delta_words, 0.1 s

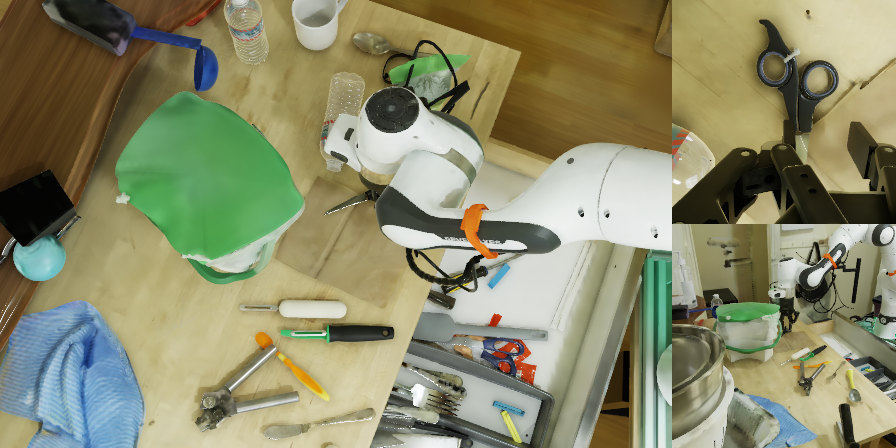R 53 1270 388, -2 100 -2, 33 -2 -94, 42. Camera 1310, -1 97 25, 100 1 0

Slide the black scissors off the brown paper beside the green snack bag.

R left 4 down 7 away 12 tipaway 1 ccw 1 tipright 2 close 1
